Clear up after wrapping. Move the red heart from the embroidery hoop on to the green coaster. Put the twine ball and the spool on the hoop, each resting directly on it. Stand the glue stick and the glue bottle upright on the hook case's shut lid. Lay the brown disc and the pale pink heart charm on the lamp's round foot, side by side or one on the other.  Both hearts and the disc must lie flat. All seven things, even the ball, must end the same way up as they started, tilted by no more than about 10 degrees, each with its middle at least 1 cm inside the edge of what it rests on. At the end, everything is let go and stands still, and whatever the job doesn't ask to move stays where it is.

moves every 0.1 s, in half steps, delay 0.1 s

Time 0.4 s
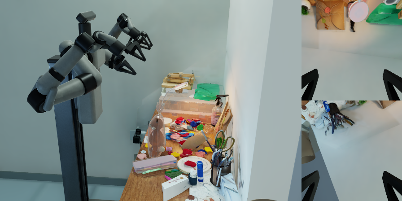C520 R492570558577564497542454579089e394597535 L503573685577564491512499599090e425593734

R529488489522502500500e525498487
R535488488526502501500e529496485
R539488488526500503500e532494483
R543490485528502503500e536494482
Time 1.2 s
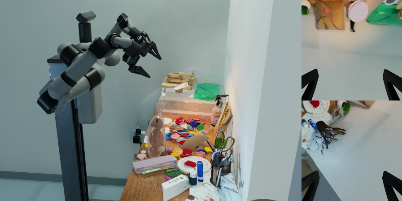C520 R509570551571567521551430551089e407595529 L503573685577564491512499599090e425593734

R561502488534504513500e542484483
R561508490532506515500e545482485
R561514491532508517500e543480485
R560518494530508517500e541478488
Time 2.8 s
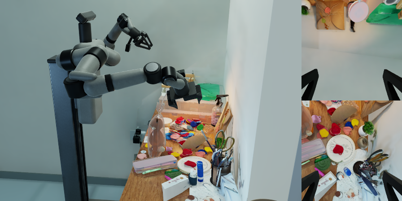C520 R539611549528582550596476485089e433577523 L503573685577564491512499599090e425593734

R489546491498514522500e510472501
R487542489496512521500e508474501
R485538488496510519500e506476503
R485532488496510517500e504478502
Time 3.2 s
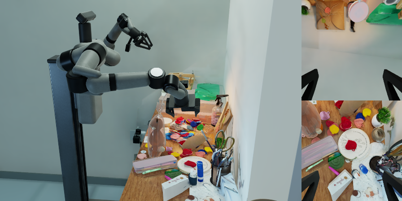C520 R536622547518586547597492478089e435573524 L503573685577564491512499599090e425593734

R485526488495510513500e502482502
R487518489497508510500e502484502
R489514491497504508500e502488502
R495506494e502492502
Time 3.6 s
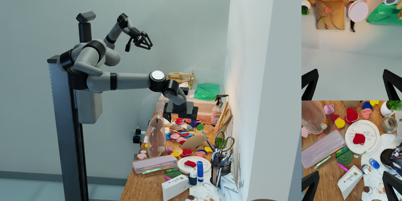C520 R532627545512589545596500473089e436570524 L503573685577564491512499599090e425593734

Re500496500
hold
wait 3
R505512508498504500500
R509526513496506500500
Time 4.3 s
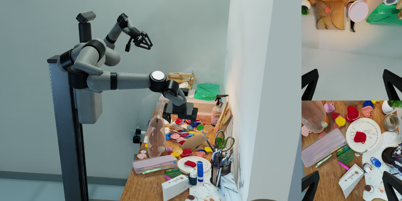C520 R533628544513589543596500471089e437571525 L503573685577564491512499599090e425593734

R515544525496508502500
R520554536498508502500
R527568543496510500500
R531578545494514501500
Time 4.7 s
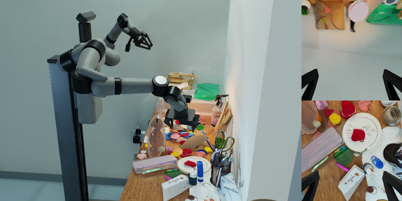C520 R536638548515591538593500464089e441577527 L503573685577564491512499599090e425593734

R529588549494516503500
R531590549494516503500
R531582547496516502500
R527578545496516504500
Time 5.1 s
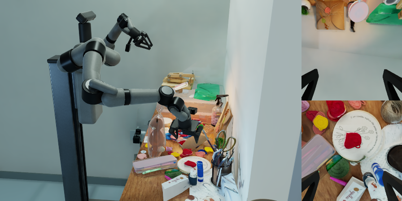C520 R543656556517594531588499453089e448588532 L503573685577564491512499599090e425593734

R522568540496516504500
R522558540496514502500
R521548532496512502500
R515544529498508502500
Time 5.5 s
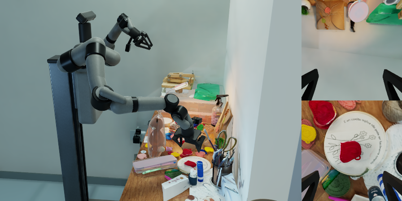C520 R546669562517595525583500444089e454597540 L503573685577564491512499599090e425593734

R512536523500506500500
R510530517500506500500
R503518510
R499510508
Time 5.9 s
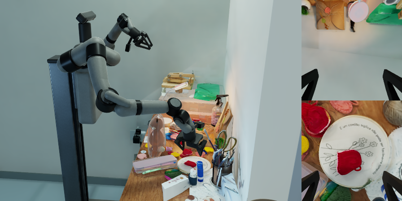C520 R549674565518595524581500441089e457600544 L503573685577564491512499599090e425593734

R498504504
R498504504
R498504502
R498504502
R498502504
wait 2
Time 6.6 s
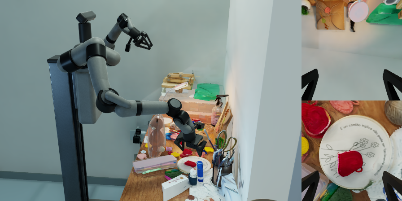C520 R548674565518595524580500440089e457601544 L503573685577564491512499599090e425593734

hold
R500518502500500500483
R500534502500500500483
R498548502500500502491
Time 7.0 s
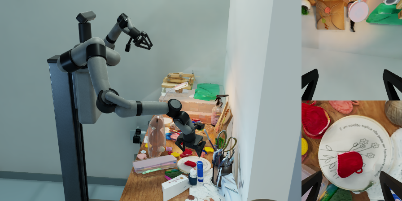C520 R549677565518596524580500440071e458602545 L503573685577564491512499599090e425593734

R500552502
R504542504
R503536506
R504524500
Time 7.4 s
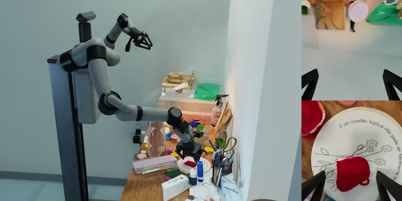C520 R548687566516596524581501441071e459605549 L503573685577564491512499599090e425593734

R506516495
R506506495
R504502496
R502502496
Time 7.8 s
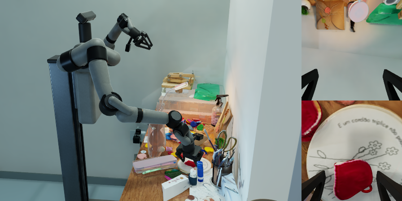C520 R548689566516596524580501441071e459607550 L503573685577564491512499599090e425593734

R502500496
R502502496
R502502496
R500500496
R498500496
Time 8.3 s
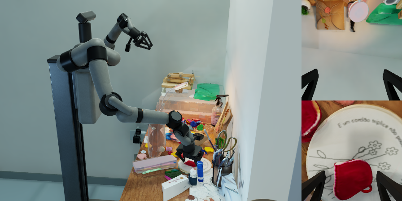C520 R548689566517596524580501441071e459607550 L503573685577564491512499599090e425593734

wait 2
R504500498500500500495
R507500493500500498495
R505502493500500500491
R502500496500500500491
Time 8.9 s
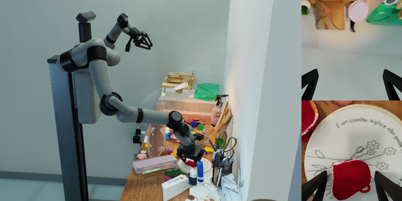C520 R549689566518595524581500441063e459607551 L503573685577564491512499599090e425593734

R500500496498500500491
R498500500500500502491
R500500500500500500491
R500500500500500500491
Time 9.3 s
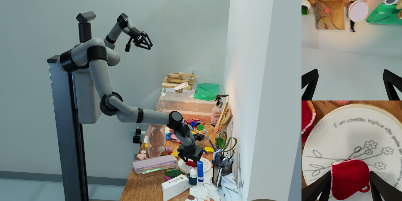C520 R550689565518595524580500441050e460607551 L503573685577564491512499599090e425593734

R500500500500500500491
R500500500500500500495
R500490500500500500495
R500480500500500500495
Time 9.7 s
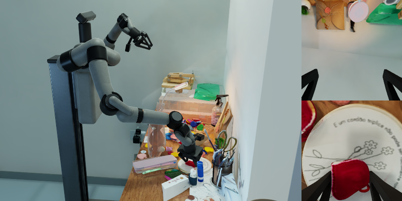C520 R549689565518596524580500441050e459606550 L503573685577564491512499599090e425593734

R497472494500502500506
R496470496
R487470489502506500500
R480470480502512500500
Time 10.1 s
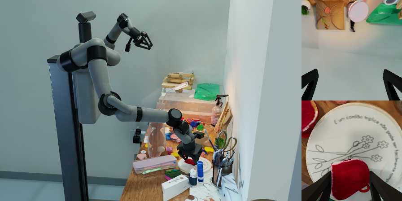C520 R548684564518595524579500439050e457605547 L503573685577564491512499599090e425593734

R477478474502514498500
R477486470500514498500
R486492481500508500500
R497494494
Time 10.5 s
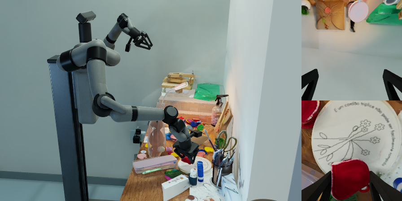C520 R543682559520595522574501432050e453605543 L503573685577564491512499599090e425593734

R504492502
R506492501
R506492501
R504494502
R502496502
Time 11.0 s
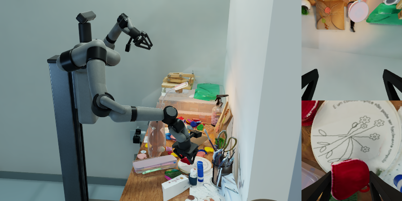C520 R544681559520595523573501432050e452605543 L503573685577564491512499599090e425593734

R502496502
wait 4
R487498487502508498500
R473494473502514498500
R451510455500522498500
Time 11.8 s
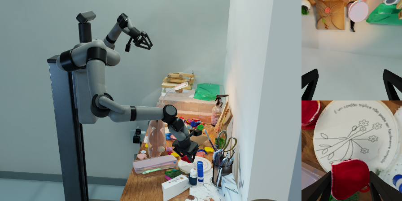C520 R543678558524594523570500429050e449606541 L503573685577564491512499599090e425593734

R437528452502526500500
R432544463502524500500
R435548471502524500500
R450548485502518502500
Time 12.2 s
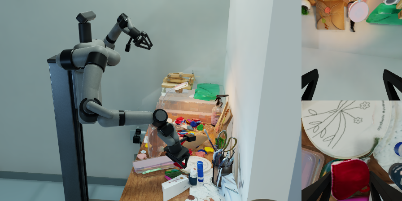C520 R531685550530593520555500416050e438610538 L503573685577564491512499599090e425593734

R465548492500512502500
R482538498
R494530499
R500520502
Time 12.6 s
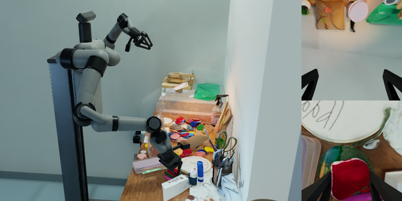C520 R528690549531593519551500414050e434613539 L503573685577564491512499599090e425593734

R498510500
R500506502
R498506500
R498506500
R498506500
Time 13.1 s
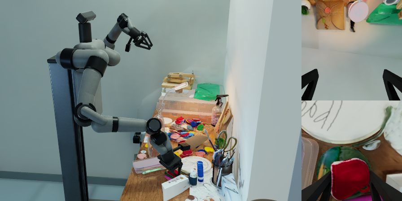C520 R528690549531593519551500414050e434614540 L503573685577564491512499599090e425593734

R498506500
R496506502
R498502502
hold
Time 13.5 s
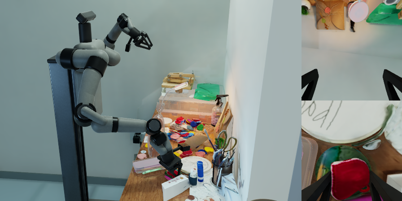C520 R528691548531593518551500414050e434614540 L503573685577564491512499599090e425593734

hold
hold
R500500502500500500514 L514496503479488508500
R500500500500500500514 L528492503458474517500
R500500500500500500510 L541492508446464522500
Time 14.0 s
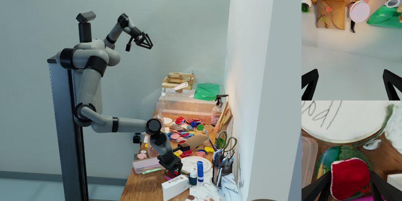C520 R528691549531593518551500414062e434614540 L505572686574566489502514599090e425592734

L543496506446464522500e490482505
R502490500 L547504509446462524500e490480505
R502480500 L551514511446458526500
R515470504504502496500 L558524512449456528500
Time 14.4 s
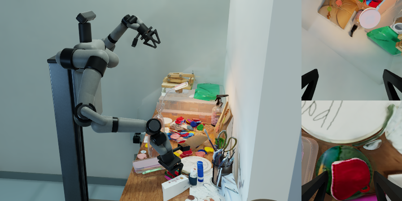C520 R528690549531593519551500414063e434614540 L515572688567572481470549582090e424590735

R525468505505504491500 L560526516450456525500
R543462510508508485500 L563538524452454523500
R554460520512512481500 L563546528452450523500
R572460535515514472500 L560558532452448523500
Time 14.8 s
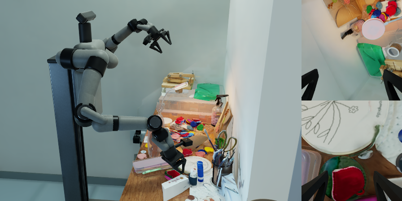C520 R535684551540589521547500412063e435616542 L527579692561575476437565544090e426589736

R585460541517516466500 L556564532454448521500
R583470546517516468500 L546572537456446521500
R579482544515518470500 L536574536456446519500
R570488539513518472500 L524576536458444517500
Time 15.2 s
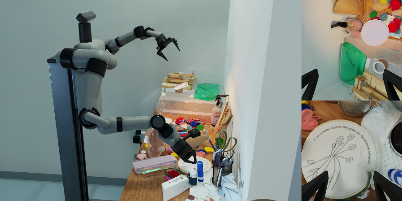C520 R554677561564573524536500407063e439624552 L538594702561575475421560486090e427589737

R564488533511518473500 L514578537460442518500
R553492523508516479500 L502576536459442516500e504522498
R544494519506514483500 L496572537461442514500e502528496
R536494514505510487500 L490558539461440510500
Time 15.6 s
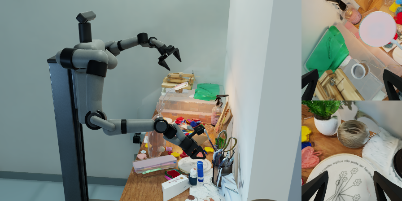C520 R563677567575563521527500404063e442629560 L538611707560577478427540444090e428592736

R531496511503506490500 L490550541463440508500
R518500502501504494500 L482560540463442508500
R510494497 L482556538465444508500
R506494495 L485542530468452505500e495552476
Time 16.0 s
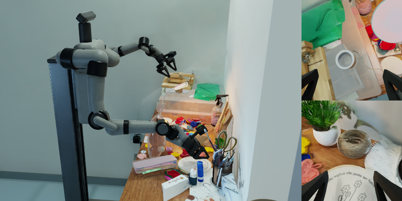C520 R566677569578559520525501403063e444630564 L535623716563576485458517411090e427601733

R504494496 L487534526472460503500e495546476
R503494494 L491528527482468502500
R504494496 L492530517484476502500
R504496496 L497514506490488501500
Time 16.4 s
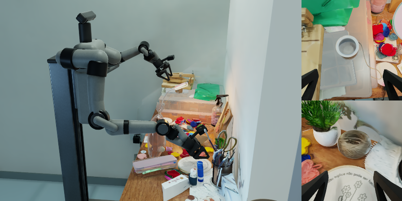C520 R566677569578559520525501403063e444630564 L533630720565575487478502402090e426609729

R504496496 L500502504496494500500e500500500
R502498496 Le501492506
hold
L500502504
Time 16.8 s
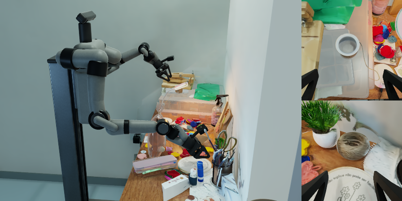C520 R566676568578559520524500403063e444630564 L533630720565575487480500402090e426610728

L500502504
hold
hold
hold
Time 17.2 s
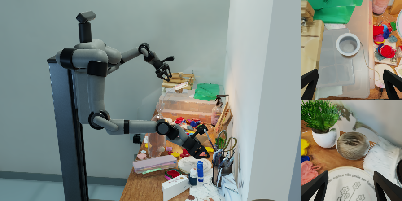C520 R566676568578559520524500403063e445629564 L533630720565575487481500402090e427610729

R514510503500500500517 L514514501502500500479
R527518507500500500517 L528526501500500500479
R542522516500498500510 L536536498500500500491
R552522521 L542528502
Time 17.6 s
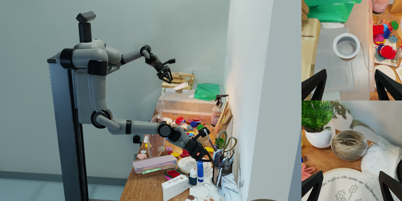C520 R571681567579559518522500403079e450627567 L537636720564576487481499402068e428609730

R553524527 L542528498e528480513
R549522529 L540530498e528478513
R543514524 L536526498
R536510516 L532524495
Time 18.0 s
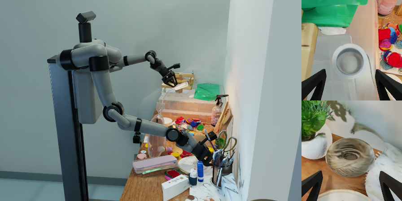C520 R580688570578560518523500403080e463620573 L545644718564576486481499402068e433606731

R530504515 L526516501
R524504518 L522510500
R516498514 L514500501
R509492513 L508494501
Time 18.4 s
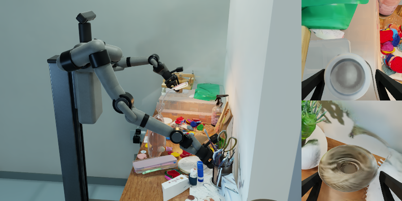C520 R583690571578560518523500403080e470615576 L548647718564576487481499402068e436605732

R503494510 L504494502
R503494508 L504494502
R503496508 L502496502
L504496502
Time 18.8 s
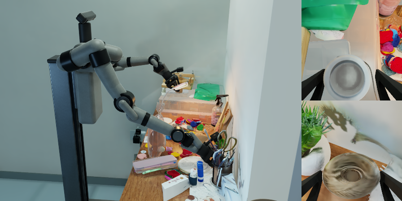C520 R584688572579558519524500403080e472614576 L548647718564575487481499402068e436605732

R498502504
L502496502
hold
hold
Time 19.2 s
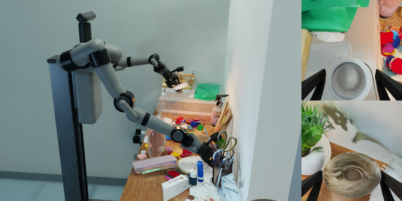C520 R584688572579559520524500403080e472613577 L549646718565575487481500402068e437605732

hold
R500500500500500500495 L500502500500500502495
R500502500500500500495 L500502500500500500495
R500502500500500500491 L500500500500500500491
R500500500500500500491 L500500498500502500491
R502496500500500498491 L500500498500502500491
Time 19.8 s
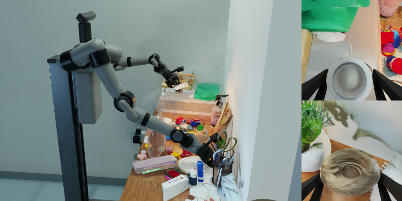C520 R583689572578559520524500403071e472613577 L549646719565575488481500402054e437605732

R502498498500500500491 L500500498500500500491
R502498500500500500495 L500500498498500500491
R500500500500500500495 L500500498498500500491
R502496500500500498495 L498500498500500500495
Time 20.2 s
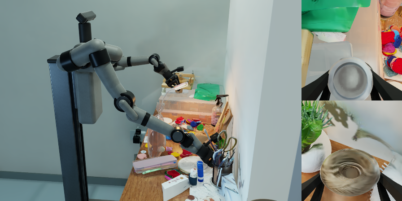C520 R583689572578559520524500403071e472613576 L549646719565575488481501402048e437605732

R500500500500500500505 L500500498500500500495
R500488500 L500488500500500500495
R494482499 L500474500500500500506
R489480491498504500500 L508458497500504500500
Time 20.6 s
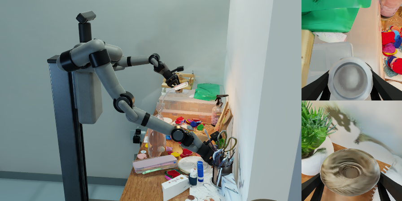C520 R585685574579558521526501403071e469616575 L549645720565575488481501402048e438604732

R478492484498506502500 L517452488500508500500
R465496492500508502500 L525450485500510500500
R459488496500508502500 L526456483500512500500
R457488496498508502500 L513480491500506502500e518488500
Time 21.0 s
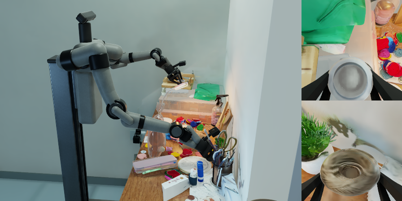C520 R580680573580557517521501402071e461622571 L553636716565575484475501403048e441600733

R459492492498508502500 L504492500e506502497
R473502495
R486508499 L498504496
R494506501 L498504498
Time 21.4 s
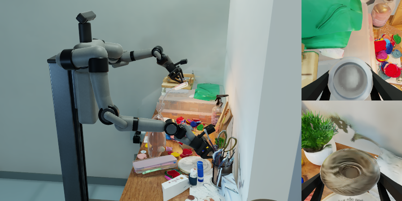C520 R576678571580558514517500401071e454626568 L554634716564575484475501403048e443599733

R496506500 L498504498
R496506500
R496504500
R496504500
R498502500
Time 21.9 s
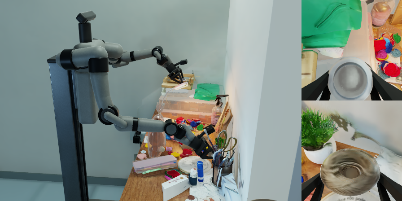C520 R576679571580558514517500401071e454626568 L553635716564575484474501403048e443599733

hold
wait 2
R485492496
R469486491500504500500
R451492477
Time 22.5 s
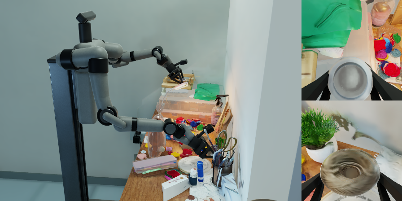C520 R573676571581558513516500401071e450627567 L553635716564575484474501403048e443599733

R440502466
R437512454
R440516448
R449520457
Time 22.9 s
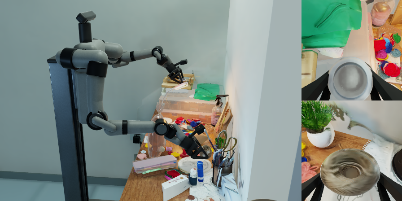C520 R562677565581558512515500401071e440630562 L553635716564575484474501403048e443599733

R458520464
R471516473
R480510478
R488510485
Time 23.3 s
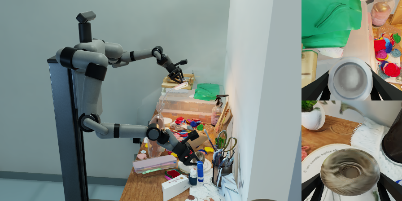C520 R555681560580559512515500401071e434631559 L553635716564575484474501403048e443599733

R495512488
R499516494
R499522494
R500514496
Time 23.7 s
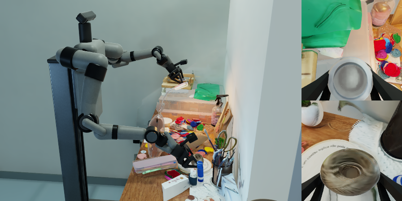C520 R554683558580559512515500401071e432631559 L553635716564575484474501403048e443599733

R502504500
hold
hold
R502500500500500500519 L506490495500504500500
